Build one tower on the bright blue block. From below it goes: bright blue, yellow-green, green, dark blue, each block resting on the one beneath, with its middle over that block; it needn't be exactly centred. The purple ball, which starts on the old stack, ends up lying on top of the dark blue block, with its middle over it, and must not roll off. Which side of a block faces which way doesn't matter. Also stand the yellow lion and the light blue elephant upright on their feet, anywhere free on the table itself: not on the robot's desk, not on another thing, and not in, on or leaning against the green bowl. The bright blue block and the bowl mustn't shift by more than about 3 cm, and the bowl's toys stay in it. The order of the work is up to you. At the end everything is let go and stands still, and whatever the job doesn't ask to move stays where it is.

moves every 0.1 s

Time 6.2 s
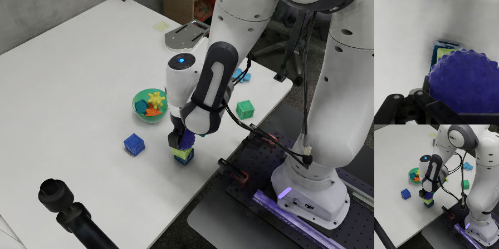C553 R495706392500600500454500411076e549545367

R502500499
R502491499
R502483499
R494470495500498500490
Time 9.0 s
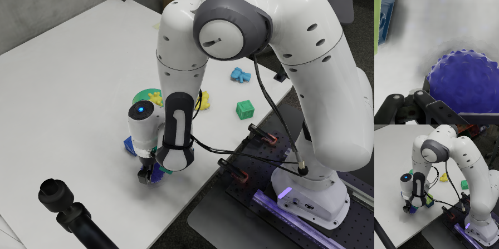C553 R468732374500600500466500406076e519568368

hold
hold
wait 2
R500500500500500500514
R500500500500500500511
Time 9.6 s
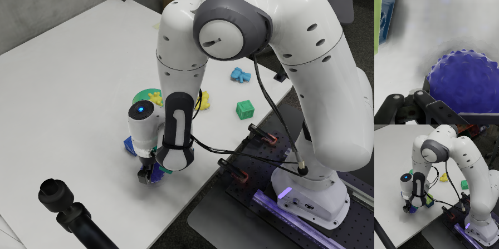C553 R468732374500600500466500406078e519568368

R500500500500500500511
R500500500500500500506
hold
hold
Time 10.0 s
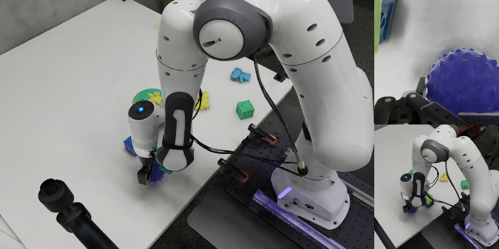C553 R468732374500600500466500406087e519568368

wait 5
R500492500
R500484500
R501474500
R502464500
R506452499
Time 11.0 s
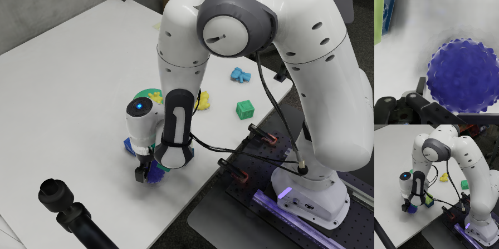C553 R466729375499600501466500406087e520566368

R510443499
R527437509
R543434519499498498500
R557440529499497498500
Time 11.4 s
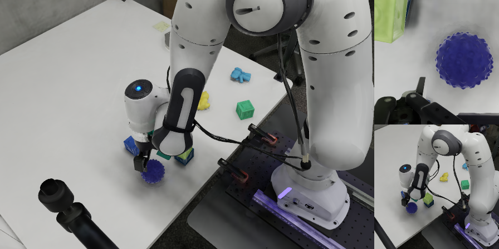C553 R469713379498600501465500406087e533555368

R565447533499497498500
R564456531499496498500
R560464526499496498500
R551471519499496498500
